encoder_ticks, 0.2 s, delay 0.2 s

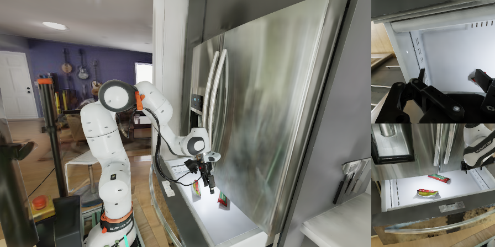R joints -13 -11 4 -151 -28 144 31, 438 -115 52, 10 -30 -95, 35 91 -24, 88. Camera -84 -608 594, 54 80 -25, 83 -55 7
1897,1918,2091,333,1733,3689,2406,88

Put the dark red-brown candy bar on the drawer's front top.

1873,2075,2093,368,1686,3799,2562,88
